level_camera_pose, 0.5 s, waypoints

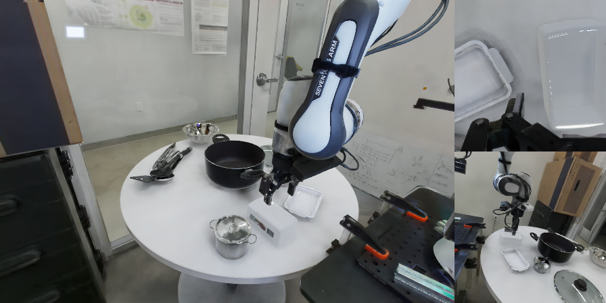R 162 411 516, -1 100 2, -86 0 -52, 82. Camera 509, 1 45 89, 100 -2 0
R540603379499600502414500448082

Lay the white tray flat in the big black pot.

R562602388499600500401499510048
